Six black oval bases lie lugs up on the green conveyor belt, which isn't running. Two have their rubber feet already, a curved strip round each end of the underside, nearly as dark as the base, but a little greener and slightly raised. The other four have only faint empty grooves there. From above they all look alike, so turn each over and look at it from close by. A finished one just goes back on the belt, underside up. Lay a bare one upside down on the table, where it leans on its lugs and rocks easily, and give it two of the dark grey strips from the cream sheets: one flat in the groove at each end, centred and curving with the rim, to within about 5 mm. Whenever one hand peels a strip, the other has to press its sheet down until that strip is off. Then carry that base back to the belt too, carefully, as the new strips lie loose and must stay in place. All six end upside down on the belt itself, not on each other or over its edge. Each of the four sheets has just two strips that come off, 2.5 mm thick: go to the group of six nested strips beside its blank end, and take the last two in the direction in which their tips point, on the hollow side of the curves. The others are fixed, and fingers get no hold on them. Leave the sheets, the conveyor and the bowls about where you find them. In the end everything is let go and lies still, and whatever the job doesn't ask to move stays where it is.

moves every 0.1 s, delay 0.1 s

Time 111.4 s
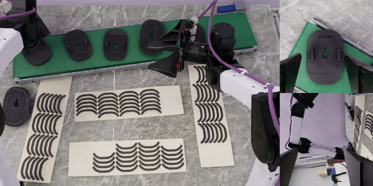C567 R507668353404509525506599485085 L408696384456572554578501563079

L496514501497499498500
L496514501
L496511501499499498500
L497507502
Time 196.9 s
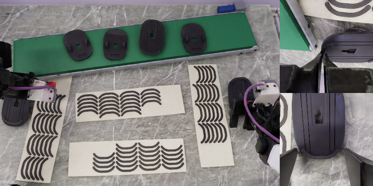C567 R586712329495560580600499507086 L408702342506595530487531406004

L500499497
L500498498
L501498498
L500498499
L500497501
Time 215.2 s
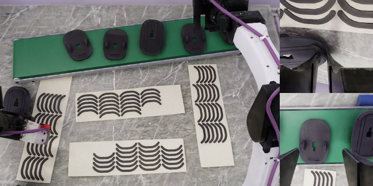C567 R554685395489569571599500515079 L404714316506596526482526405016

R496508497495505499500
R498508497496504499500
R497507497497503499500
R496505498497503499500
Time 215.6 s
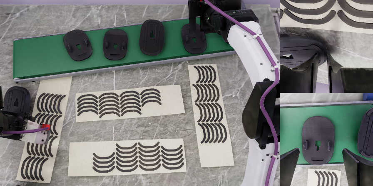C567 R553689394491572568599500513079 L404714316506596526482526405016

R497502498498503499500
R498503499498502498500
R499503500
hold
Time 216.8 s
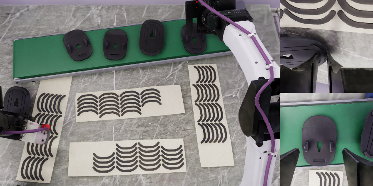C567 R551691395493574567599499511079 L404714316506596526482526405016

hold
hold
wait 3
L500500500500500500493
L500501500500500500493
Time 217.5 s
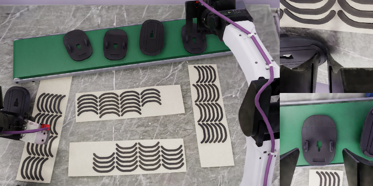C567 R551691394494574567599499511079 L404714316506596526482527405015

L500501500499500500494
L501502497
L501501497498500499492
L500501497498499499492
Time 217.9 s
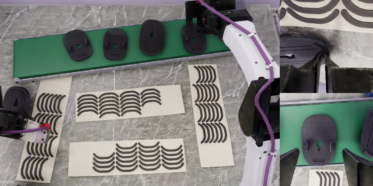C567 R551691394494574567599499511079 L404714317506596527482528406006

L501502496
L501502496
L502502496
L501501496
L502500496
L501498496499500500496
L502496496
L502494494
L502492492
L503491491
L503490492
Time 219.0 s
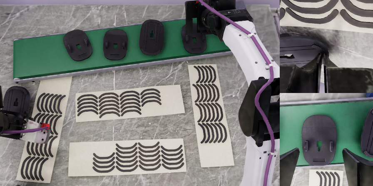C567 R551691394494574567599499511079 L404714316506596526482527405004

L502490496
L502492497
L502493498
L502493499
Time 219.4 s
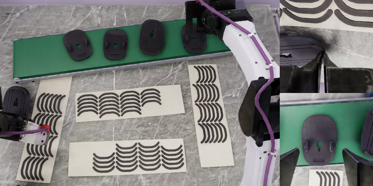C567 R551691394494574567599499511079 L404713315506597525482526405004

L501493499
L501493500
L501496500
L501498501
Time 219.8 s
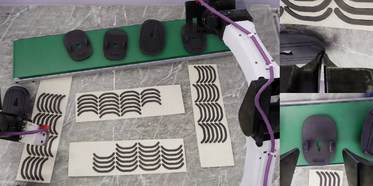C567 R551691394494574567599499511079 L404712314506596526482527405004

hold
L500499502
L500499502
L500499502
L500499502
L499499502
L499499502
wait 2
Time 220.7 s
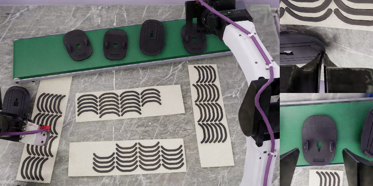C567 R551691395494574567599499511079 L404711314506596526482527405004

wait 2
L500501501501498498496
L500502501501497498496
L501504501500496497496
L501507502499496497496
L501508501499497497496
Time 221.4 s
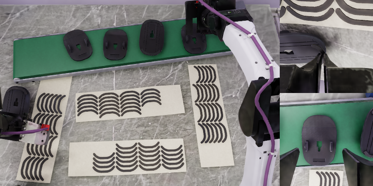C567 R551691395494574567599499511079 L404711315506596526484527405004

L501508501499498497496
L501504501
L501504501
L502504500
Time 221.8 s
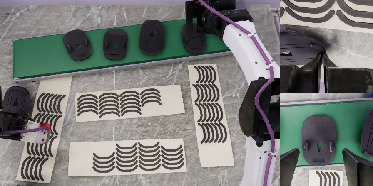C567 R551691395494574567599499511079 L404712315506597525485526405004

L502504500
L502503500
L502503499
L502502499
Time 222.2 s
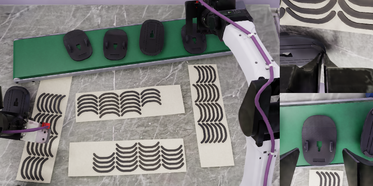C567 R551691395494574567599499511079 L404713315507596526486526405004

L502502499
L501502498
L501502498
L500501498
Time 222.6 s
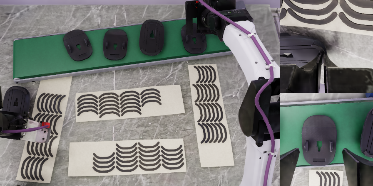C567 R551691395494574567599499511079 L405713315508596526486527405004

L500502498
L500502498
L500501498
L500501498
L500501498
L500501498
L500501498
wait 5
L500500500500500500514
L500500500500500500506
hold
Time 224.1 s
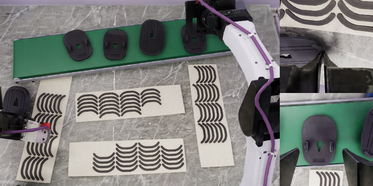C567 R551691395494574567599499511079 L405713315508596525487526404009

hold
hold
hold
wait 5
L500499500500500500513
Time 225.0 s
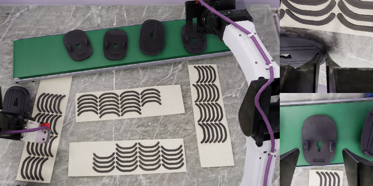C567 R551691395494574567599499511079 L405713315508596525487526404010

L500499500500500500513
L500500500500500500509
hold
hold
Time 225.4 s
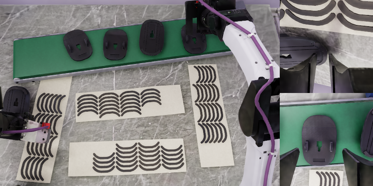C567 R551691395494574567599499511079 L405713315508596525487526404023

hold
hold
L500501500
hold
L500502501
L500502501
L500502501
hold
hold
L500501502
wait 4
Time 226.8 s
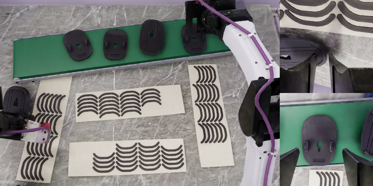C567 R551691395494574567599499511079 L405714315508596525487526404023

hold
hold
L500500500499500500487
L500500500499500500487
L500500500499500500491
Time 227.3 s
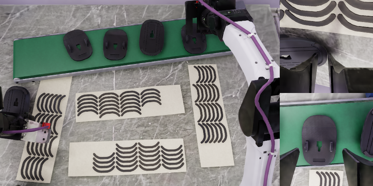C567 R551691395494574567599499511079 L405714315508596525487526404015

hold
hold
hold
hold
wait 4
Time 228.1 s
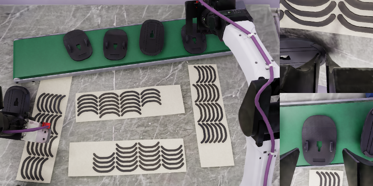C567 R551691395494574567599499511079 L405714315508597525487526404010

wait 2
L499499500500499500508
L499499500500499500508
L499499500501500500506
L500498502
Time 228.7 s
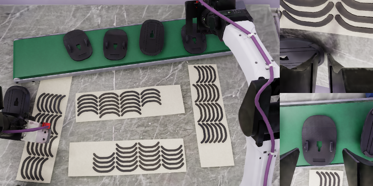C567 R551691395494574567599499511079 L405714314508597524487524404017

L500498503
L500499503
L500497502502500501515
L500496502502500501515
L500494503508500501510
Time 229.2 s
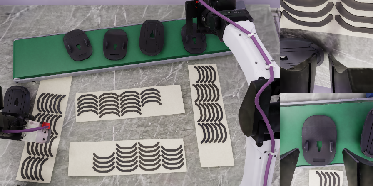C567 R551691395494574567599499511079 L405714314508597524487524404027

L500492504514499502500
L501493504519499502500
L503497503521499502500
L502501505516499501500
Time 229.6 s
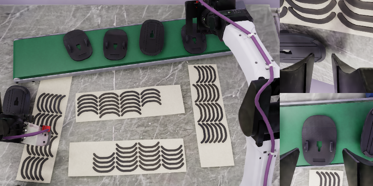C567 R551691395494574567599499511079 L405712314506594534487535407032

L502503506511499500500
L501503508507499499500
L502504506505500499500
L502505503503500498500
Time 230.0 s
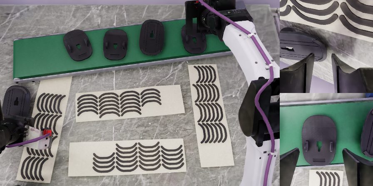C567 R551691395494574567599499511079 L405712315504590544487544411032

L503505501
L503505500
L503506500
L503506499
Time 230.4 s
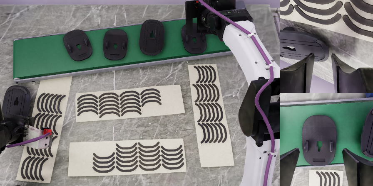C567 R551691395494574567599499511079 L405712316504589545487545412032

L502505499
L502502500
hold
hold
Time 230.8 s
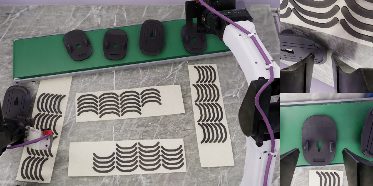C567 R551691395494574567599499511079 L405713316506589545488546412032

hold
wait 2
L500502499
L500502499
L500503500
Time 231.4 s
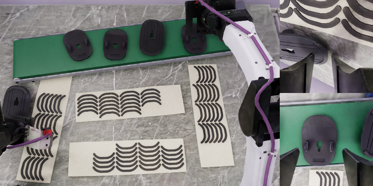C567 R551691395494574567599499511079 L405714316506589546488546412032

L500502501
L499502501499500500484
L499502501499500500484
L499501501499500501488
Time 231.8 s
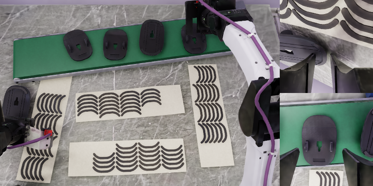C567 R551691395494574567599499511079 L405714316506589545488545412022

L500499501
hold
hold
hold
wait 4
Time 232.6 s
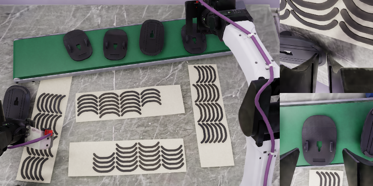C567 R551691395494574567599499511079 L405715316506589545488545411016

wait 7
L499499501
hold
L499498501501500500494
L499498502501500500494
L500498501
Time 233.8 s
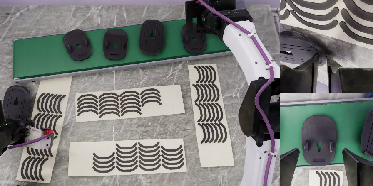C567 R551691395494574567599499511079 L405715316505589545488545411012

L500499501
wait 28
L500499501
hold
hold
hold
hold
hold
hold
hold
hold
hold
L500500499500500499490
